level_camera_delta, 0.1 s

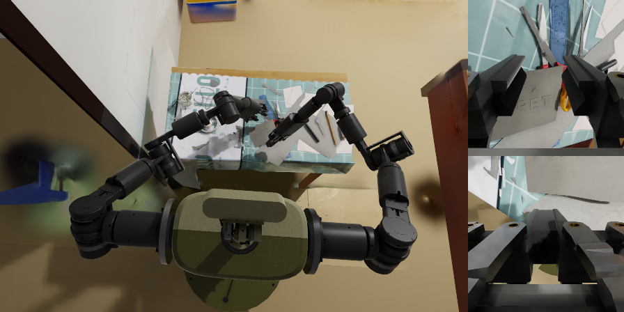R 172 1201 429, -44 87 -20, 83 49 28, 0. L 131 1196 557, 48 85 20, 81 -52 28, 34. Camera 1257, 1 96 30, 100 -1 0

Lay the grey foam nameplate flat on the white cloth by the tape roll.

R500500500500500500501 L500500500500500500499
